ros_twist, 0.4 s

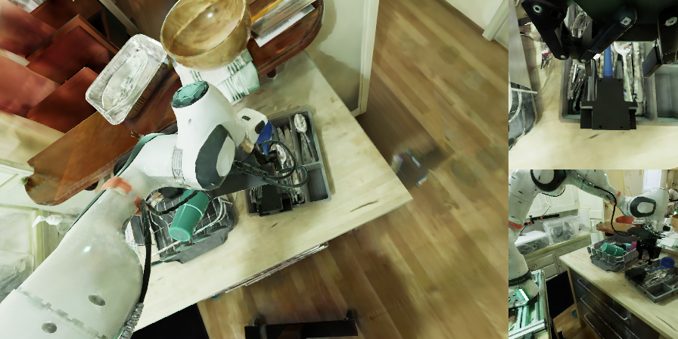R 640 -197 139, -18 -2 -98, 2 -100 2, 66. Camera 432 -375 766, 34 29 -89, -12 -93 -34

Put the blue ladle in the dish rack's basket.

twist: {linear: {x: 0.000, y: 0.000, z: 0.000}, angular: {x: 0.00, y: 0.00, z: -0.01}}
gripper: {position: 0.066}
